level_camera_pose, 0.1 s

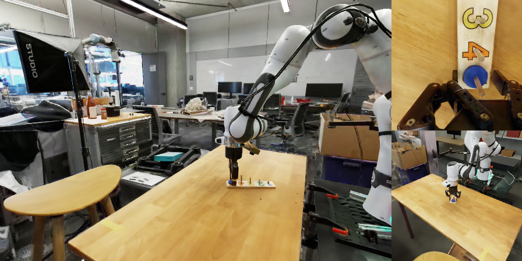R 169 420 845, 1 100 0, -5 0 -100, 56. Camera 445, 0 21 98, 100 0 0
R542605461501600500495500400056

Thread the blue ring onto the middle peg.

R542604461500600500495500400055
